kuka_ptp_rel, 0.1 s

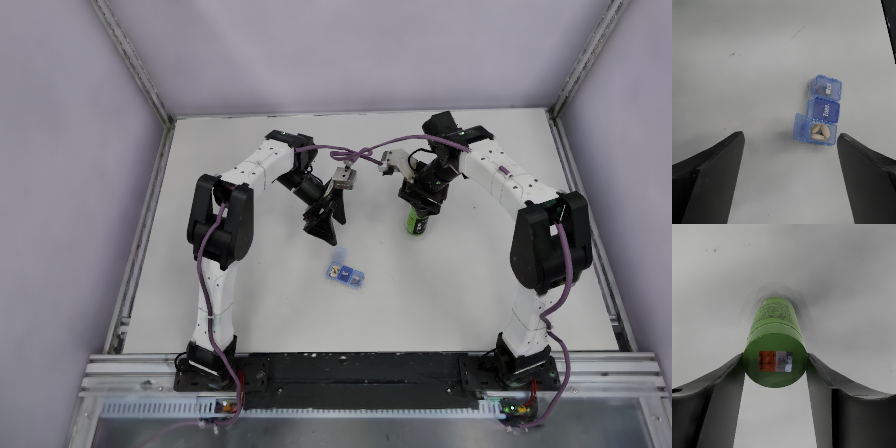R joints 19 107 89 -56 -20 -53, 361 -144 108, 11 40 -91, 96 -27 0, 48. L joints -22 126 102 -76 57 76, 308 49 91, -41 -74 -53, -90 22 38, 76. Camera -170 15 955, 49 4 -87, 0 -100 -4

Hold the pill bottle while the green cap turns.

R: PTP_REL {A1 -0.12, A2 -0.05, A3 -0.35, A4 0.02, A5 -0.05, A6 -0.11}
R: GRIP(78.4)
L: GRIP(34.7)
